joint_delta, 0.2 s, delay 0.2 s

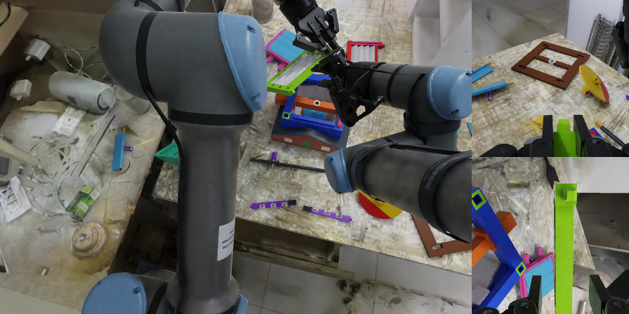R joints -62 -113 -127 21 110 -108, 565 -3 283, 48 65 -59, 33 49 81, 36. L joints -87 -142 -53 -125 46 149, 647 -26 272, -51 -72 -46, -81 58 -1, 17. Camera 91 7 885, 36 21 -91, 23 -96 -13

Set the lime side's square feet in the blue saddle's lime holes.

R500500499500500500499 L501503491503497507483
